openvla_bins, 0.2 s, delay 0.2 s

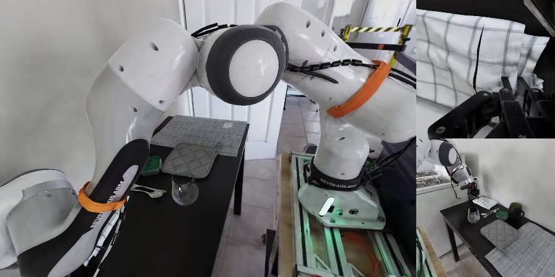R -371 296 539, -7 53 85, -7 84 -53, 9. Camera 553, -5 -84 -54

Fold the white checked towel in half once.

128 128 128 128 127 128 0
